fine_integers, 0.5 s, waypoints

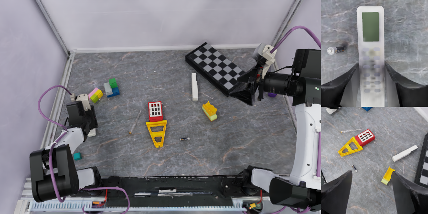R 244 -207 369, 47 81 -35, 86 -50 -2, 62. L 289 369 37, 68 16 -72, 21 -98 -3, 36. Camera -164 13 955, 49 3 -87, 0 -100 -3
24432,-20732,36867,-19050,-10834,-13099,6184,28903,36910,3659,-28069,-2788,-11306,3568

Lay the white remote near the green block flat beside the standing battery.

24432,-20732,36867,-19051,-10834,-13099,6192,27754,36660,2203,-28418,-3100,-10718,1010
